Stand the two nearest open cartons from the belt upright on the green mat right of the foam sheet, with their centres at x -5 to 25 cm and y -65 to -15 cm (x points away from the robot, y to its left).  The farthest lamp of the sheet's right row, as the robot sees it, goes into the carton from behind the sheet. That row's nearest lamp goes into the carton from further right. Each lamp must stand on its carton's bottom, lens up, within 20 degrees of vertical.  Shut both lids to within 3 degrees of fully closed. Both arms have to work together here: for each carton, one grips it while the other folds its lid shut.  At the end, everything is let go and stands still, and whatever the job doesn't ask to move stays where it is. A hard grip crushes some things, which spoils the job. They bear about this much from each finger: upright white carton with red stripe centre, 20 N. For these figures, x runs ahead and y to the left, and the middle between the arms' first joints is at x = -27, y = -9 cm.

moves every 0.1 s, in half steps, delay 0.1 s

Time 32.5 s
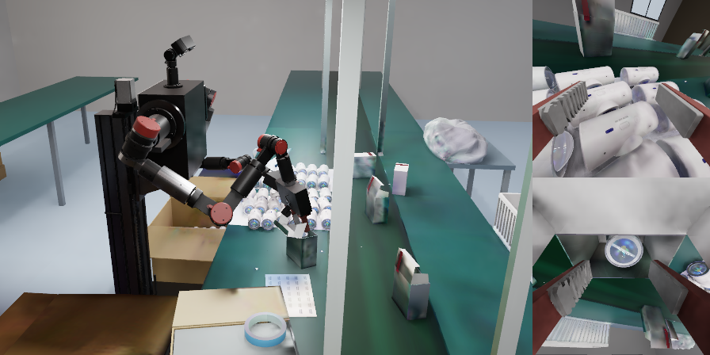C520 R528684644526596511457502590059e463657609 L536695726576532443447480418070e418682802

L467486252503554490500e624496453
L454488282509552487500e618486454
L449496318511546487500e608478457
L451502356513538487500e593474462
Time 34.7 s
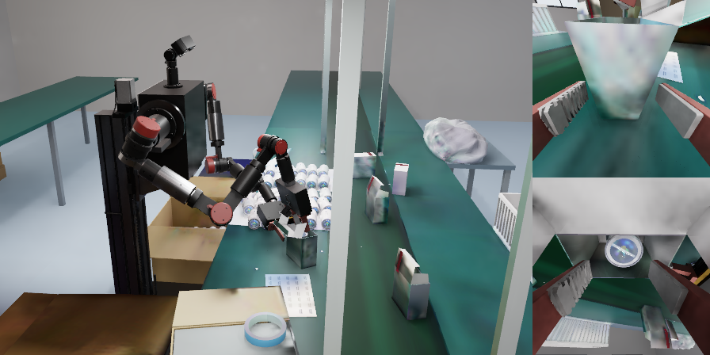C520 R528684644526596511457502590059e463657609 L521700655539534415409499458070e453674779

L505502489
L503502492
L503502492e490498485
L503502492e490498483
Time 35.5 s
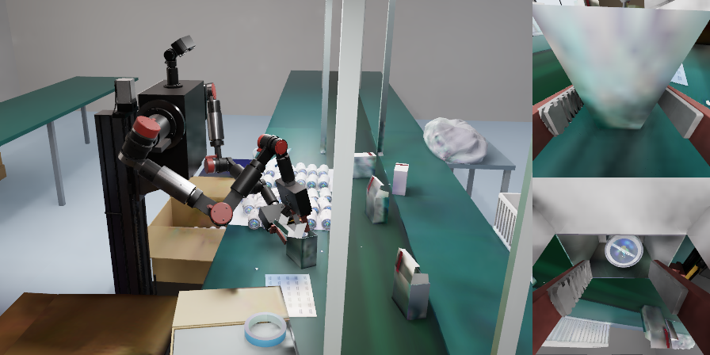C520 R528684644526596511457502590059e463657609 L523701652539534415409499458070e453673775

L503502492
L503502492
L503502494
L503502494
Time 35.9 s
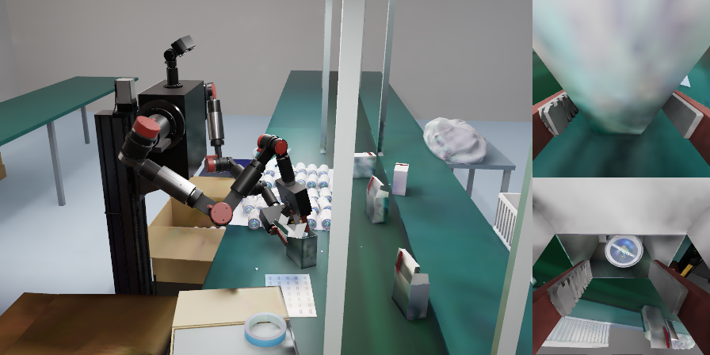C520 R528684644526596511457502590059e463657609 L523702651539534415409499458070e453672773

L502500496500500498484
L500498498500500498484
L500500500502500500491
hold
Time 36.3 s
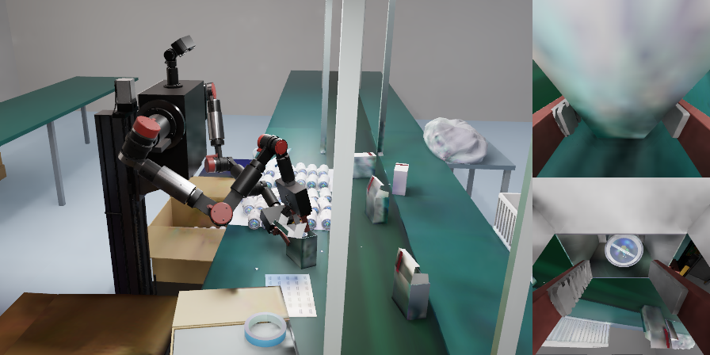C520 R528684644526596511457502590059e463657609 L524701650540534415409500458058e453671772

hold
hold
L500500500500500500507
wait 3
R498496502504500498500e496504498
R498484504513502491500e483516488
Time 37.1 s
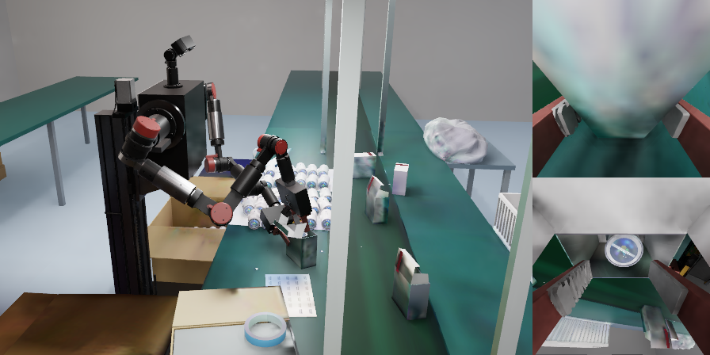C520 R528683645527596512456501590059e462658608 L524701650540534415409500458058e453671772

R496470502524504479500e465530475
R491454495531506471500e448540465
R486438481533510466500e438542460
R479426468530512463500e433540459
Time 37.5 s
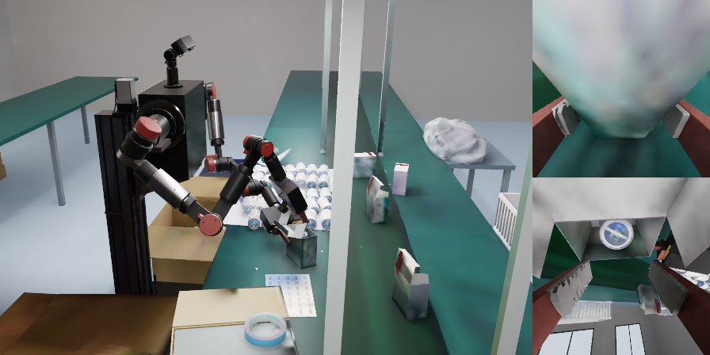C520 R526673644546584530459490591059e454664603 L524701650540534415409500458058e453671772

R472422461526510463500e429536459
R468426459519510466500e436528464
R468440467511508473500e449520471
R478464480506506483500e466512481
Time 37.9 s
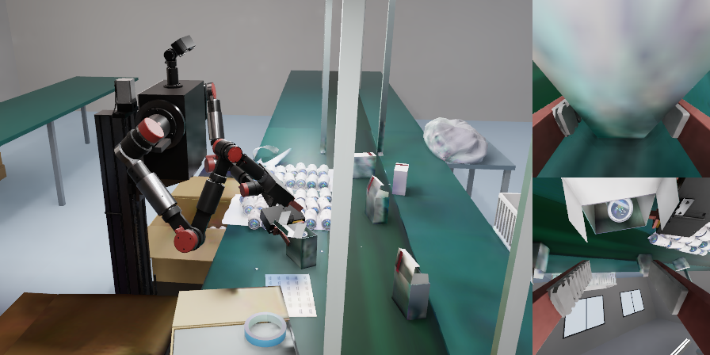C520 R521658637567565537463486592059e442670596 L524701650540534415409500458058e453671772

R491488491503502494500e485504493
hold
hold
hold
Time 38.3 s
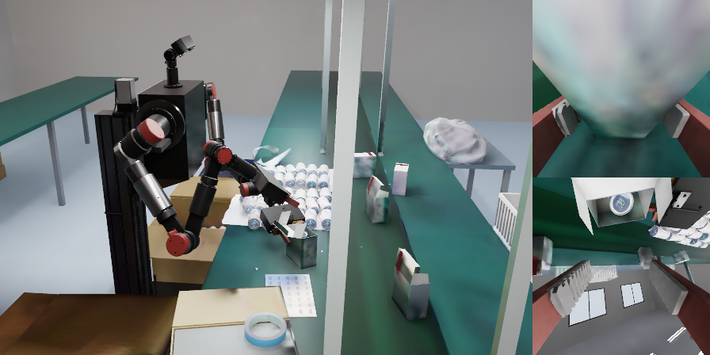C520 R519656636569562537463486592059e438672594 L524701650540534415409500458058e453671772

hold
R494518497496500500500e485506495
R473560489488500503500e442520480
R446604485481496506500e394528465
R424624486477492506500e367524457
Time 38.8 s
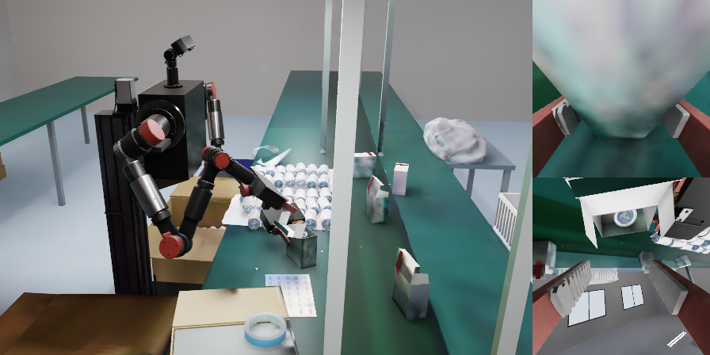C520 R514667634568566533462492592059e428674591 L524701650540534415409500458058e453671772

R419612492481490508500e373512461
R437574496486492505500e413502475
R474530499494496503500e465500490
R494506499
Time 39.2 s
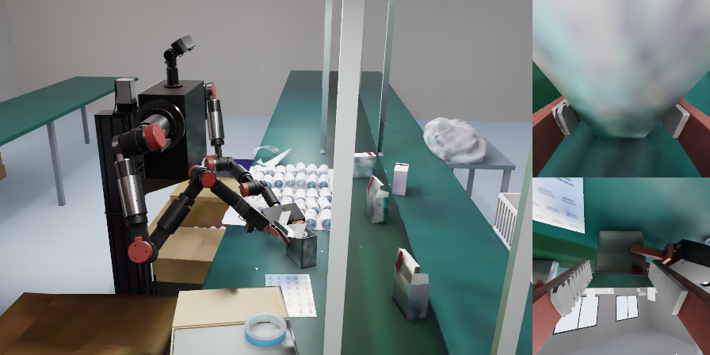C520 R502683633564571530458500591059e410676585 L524701650540534415409500458058e453671772

hold
hold
hold
R511502505
R521506510
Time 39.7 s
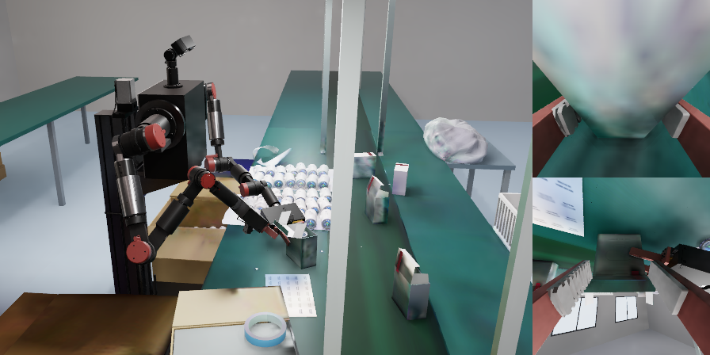C520 R503683632563572529458500591059e410676585 L524701650540534415409500458058e453671772

R521506510
R521506510
R523508510
R521506508500502500500
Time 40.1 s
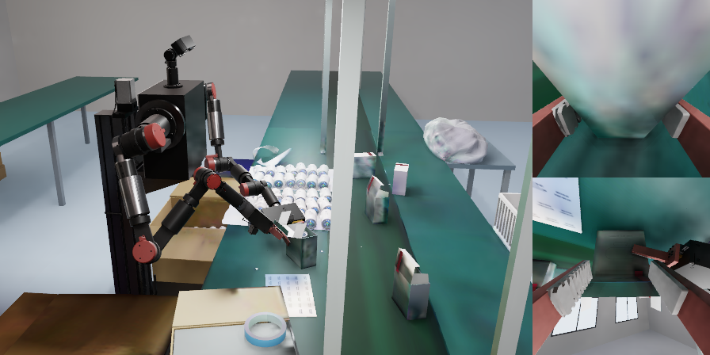C520 R507685635563572529458500591059e413677587 L524701650540534415409500458058e453671772

R517494508
R515482509
R515478507
R517478506
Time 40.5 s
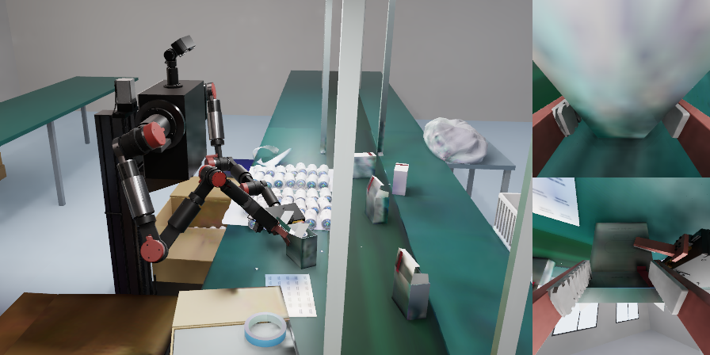C520 R511682636564572529458501591059e419676589 L524701650540534415409500457058e453671772

R517478508
R515478509e534490497
R517480508e534490497
R521484512
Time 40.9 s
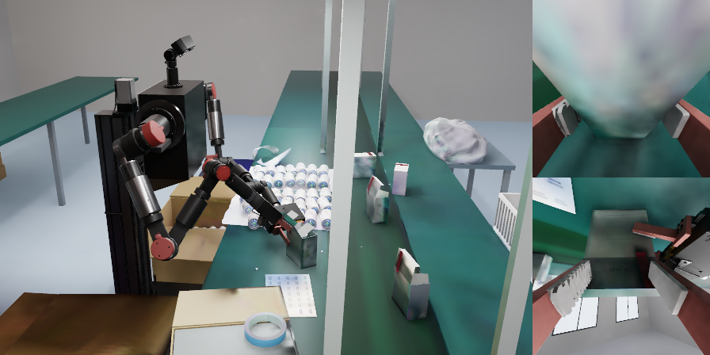C520 R514678638564571529458500591059e426675590 L524701650540534415409500457058e453671772

R515490507
R515488507
R519486508
R515488507
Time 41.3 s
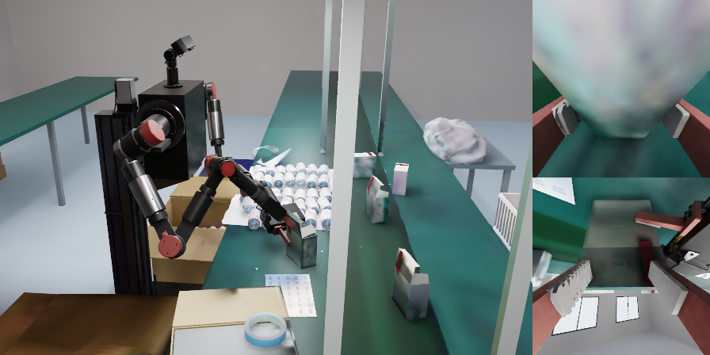C520 R518676639564571529458501591059e431674592 L524701650540534415409500457058e453671772

R517496508
R523500512
R517500508
R517500508e514492495
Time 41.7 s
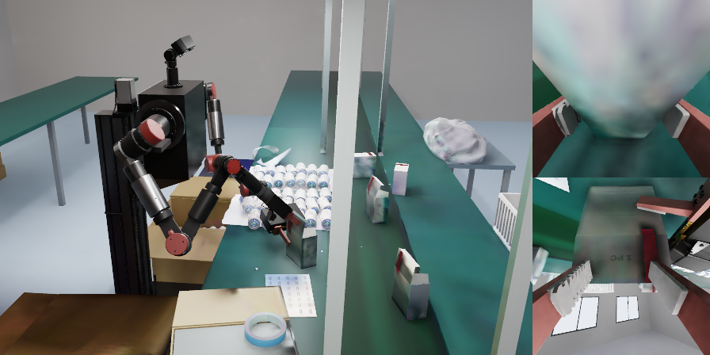C520 R521676641564572529459500591059e435673593 L524701650540534415409500457058e453671772

R523502512e518492496
R517500506
R515506507
R519514508
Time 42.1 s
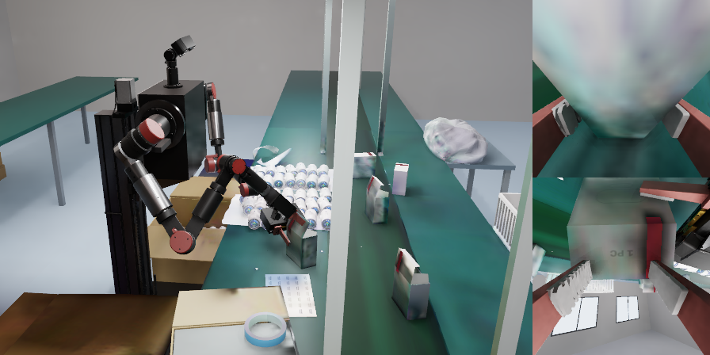C520 R525676643564572529459500591059e437672593 L524701650540534415409500457058e453671772

R513510507
R513510507
R517514508
R511508505e505494489
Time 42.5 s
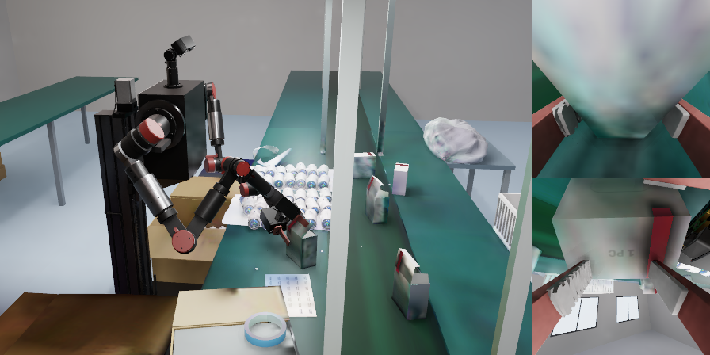C520 R528679644564572529459500591059e438672594 L524701650540534415409500457058e453671772

R508512503e501496486
R512522503
R508518503
R506516503
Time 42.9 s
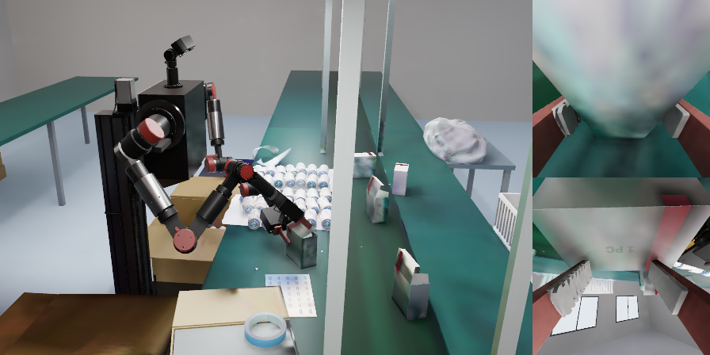C520 R531682645564571529458500591059e438672593 L524701650540534415410500457058e453671772

R509518505
R509518505
R504510502e501496488
Re501494486
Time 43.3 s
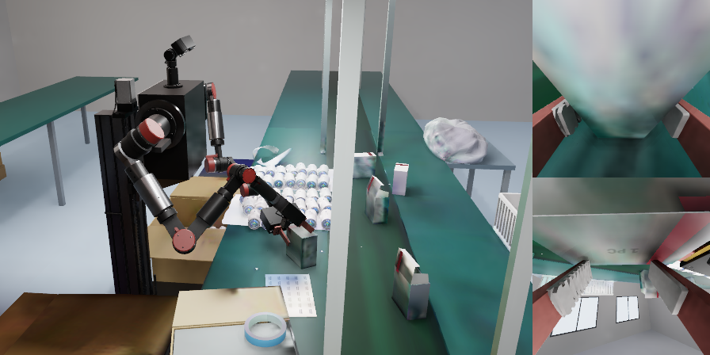C520 R532684646564571529458500591059e438672593 L524701650540534415410499457057e453671772

R498488498
R498476500
R500472502
R502472500
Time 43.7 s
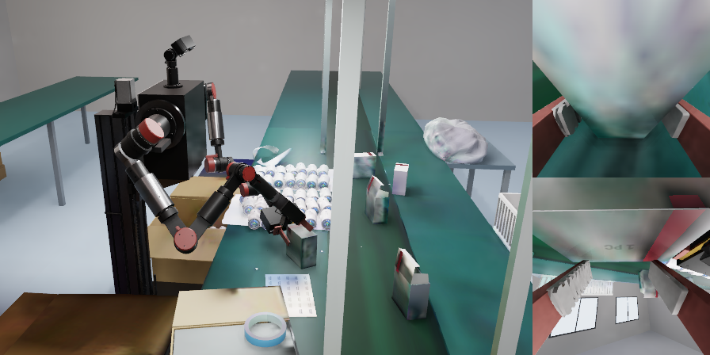C520 R532682646563572528458501591059e440671592 L524701650540534415409500458057e453671772

R500470500
R500470500
R500474502
R500488500
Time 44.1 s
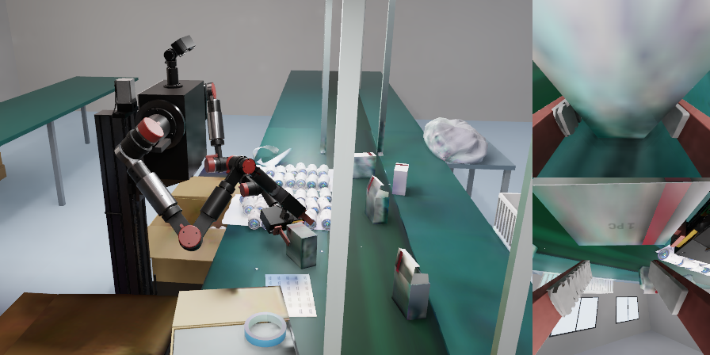C520 R532676646563572529458501591059e443669592 L524701650540534415409500458057e453671772

Re503494490
Re501496490
hold
hold
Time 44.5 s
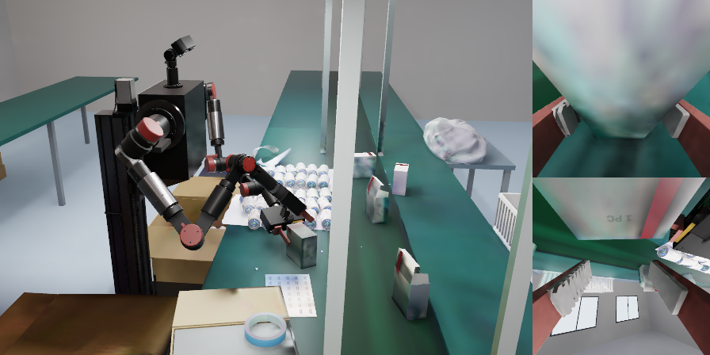C520 R532675646564571529458500591059e444668592 L524701650540534415409500458057e453671772

hold
L500500500500500500514
L500500500500500500513
L500500500500500500507
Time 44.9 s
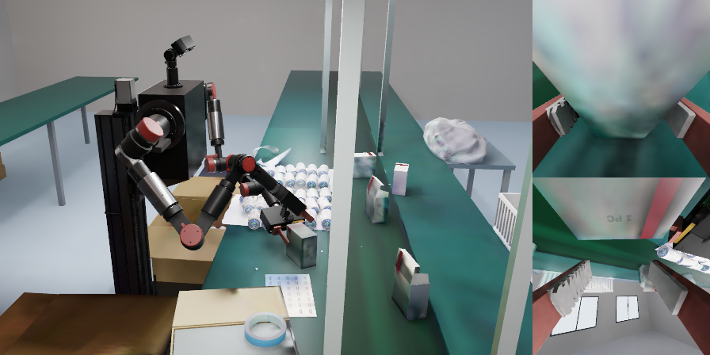C520 R532675646564571529458500591059e444668592 L524701650540534415409500458070e453671772

hold
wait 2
L497494510
L492488519
L488488523
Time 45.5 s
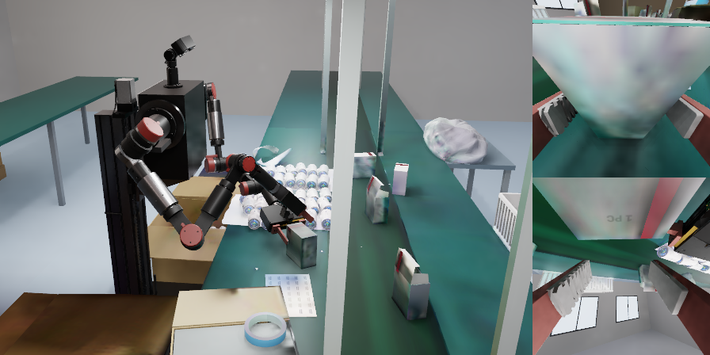C520 R532675646564571529458500591059e444668592 L524699651540533415409500458070e453672774

L488490523
L493492515
L493492515
L490488519
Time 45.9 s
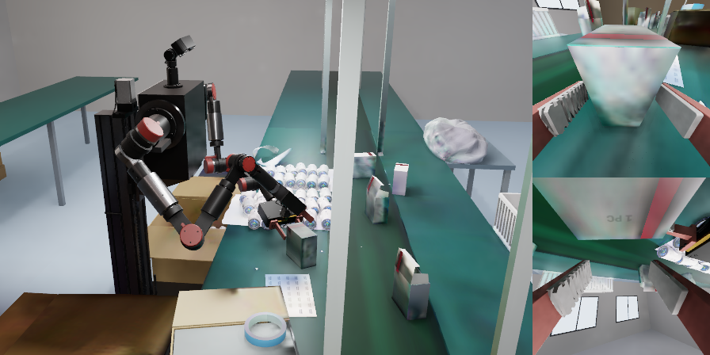C520 R532675646564571529458500591059e444668592 L522697655540534415409500458070e451674778

L488488523e477512514
L490488523e477512512
L493492515
L497498506
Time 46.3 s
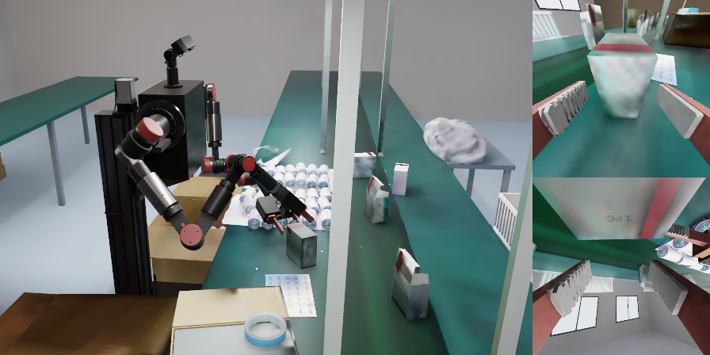C520 R532675646564571529458500591059e444668592 L520694659540534415409500458070e448676780

hold
hold
hold
L505500508500498504500e507500505
L515496527500494516500e520498520
